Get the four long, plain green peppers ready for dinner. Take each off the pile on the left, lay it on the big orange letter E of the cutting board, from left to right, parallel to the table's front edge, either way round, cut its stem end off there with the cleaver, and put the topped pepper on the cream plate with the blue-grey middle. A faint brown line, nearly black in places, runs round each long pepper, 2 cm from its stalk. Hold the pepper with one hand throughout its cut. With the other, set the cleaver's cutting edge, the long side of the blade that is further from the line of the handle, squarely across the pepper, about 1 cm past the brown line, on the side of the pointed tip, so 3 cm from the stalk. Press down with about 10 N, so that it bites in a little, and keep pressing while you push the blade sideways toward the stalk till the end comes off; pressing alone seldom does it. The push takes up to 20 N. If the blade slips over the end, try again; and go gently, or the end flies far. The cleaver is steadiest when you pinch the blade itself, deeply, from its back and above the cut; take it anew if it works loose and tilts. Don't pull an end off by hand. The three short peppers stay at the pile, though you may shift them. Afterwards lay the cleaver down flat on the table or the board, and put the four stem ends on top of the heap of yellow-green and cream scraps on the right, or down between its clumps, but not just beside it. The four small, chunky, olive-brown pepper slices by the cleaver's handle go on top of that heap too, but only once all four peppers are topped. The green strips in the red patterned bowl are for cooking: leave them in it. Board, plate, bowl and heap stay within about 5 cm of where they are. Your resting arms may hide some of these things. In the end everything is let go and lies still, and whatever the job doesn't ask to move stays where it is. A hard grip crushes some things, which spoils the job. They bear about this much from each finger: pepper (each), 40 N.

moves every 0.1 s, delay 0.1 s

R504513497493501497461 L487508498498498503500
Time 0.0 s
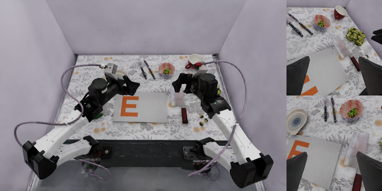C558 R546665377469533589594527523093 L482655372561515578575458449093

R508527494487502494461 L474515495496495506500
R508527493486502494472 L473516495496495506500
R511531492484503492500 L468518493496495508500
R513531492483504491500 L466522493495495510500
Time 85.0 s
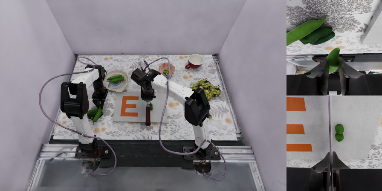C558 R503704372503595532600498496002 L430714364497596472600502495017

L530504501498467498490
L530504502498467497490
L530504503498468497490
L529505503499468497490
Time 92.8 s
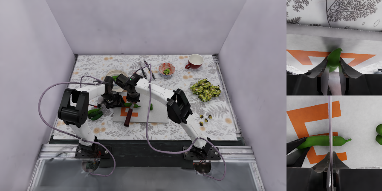C558 R481713375503594534597505477002 L463726375528596501491502600016

R534505492496501488498
R538504491495501486498
R538507491495501486498
R535506493496501487498 L498500501
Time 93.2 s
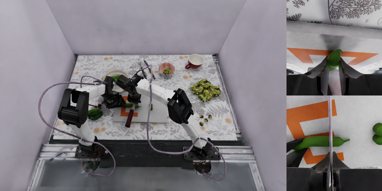C558 R483714374505594534597504476002 L464726374530595500491502600016

R537509493496501487498 L498500501
R538512493495501486498 L497500501
R537512493495501486498 L497501501
R537512493495501486498 L497501502
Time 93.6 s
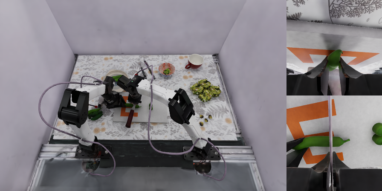C558 R483714373504594535597505476002 L464726374530595500491502600016

R529513495496501491498 L498500502
R520513496497501496498 L498501501
R512514498497500500498 L498501501
R504512500498500505498 L497501501
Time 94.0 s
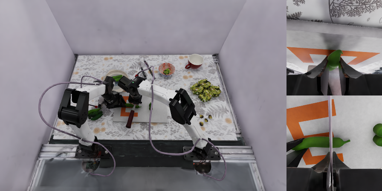C558 R484716373502593536597507476002 L464726374531595500492503600016

R507504500499500509498 L497501501
R511503499500500511498 L497501501
R514504498500500512498 L497501501
R515504499500500512498 L497501501
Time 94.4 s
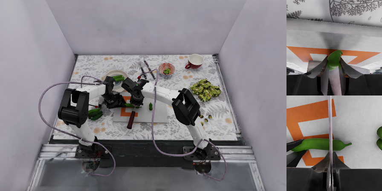C558 R484718373493592538596517476002 L464726374531595500492503600016

R517505498500499512498 L497501501
R518505498500499512498 L497501501
R520506497500499511498 L496501501
R521507497499499510498 L496501501
